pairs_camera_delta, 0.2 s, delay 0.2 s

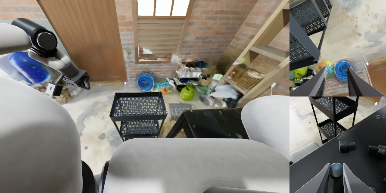R 413 325 451, -74 -6 67, 57 -58 57, 18. L -300 -49 443, 6 53 85, -93 -28 24, 30. Base. Camera 1326, 2 -69 -73

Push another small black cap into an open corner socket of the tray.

R: position x=-38 y=-50 z=-34 rotation rx=-0.1 ry=-0.7 rz=-1.2 grip=-18 | L: position x=+0 y=+0 z=+0 grip=+1 | base forward=+0 left=+0 turn_left=+0.0
